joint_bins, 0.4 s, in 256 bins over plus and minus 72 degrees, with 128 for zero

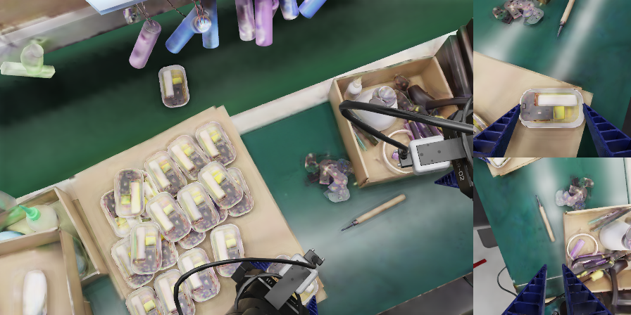R joints -57 -87 67 -142 -72 64 -93, 227 -211 156, 5 20 -98, 97 -23 0, 24. L joints 9 43 -47 -129 19 46 101, 170 38 26, 29 -58 -76, -90 -44 0, 87. Camera 146 146 879, 29 -12 -95, -38 -93 0

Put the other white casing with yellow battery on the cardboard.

128 128 128 128 128 128 128 58 128 128 128 128 128 128 128 255
